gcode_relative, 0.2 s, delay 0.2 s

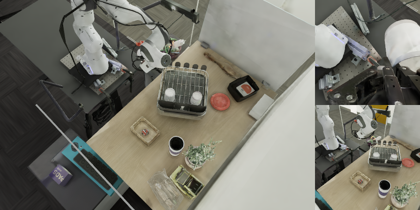R 281 159 427, -73 13 -67, 50 77 -40, 7. Camera 999 -508 1687, -29 34 -90, 76 65 1

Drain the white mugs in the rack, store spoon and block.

G91 G1 X28.6 Y-38.3 Z-30.1 A3.0 B0.0 C-7.6 S0.0
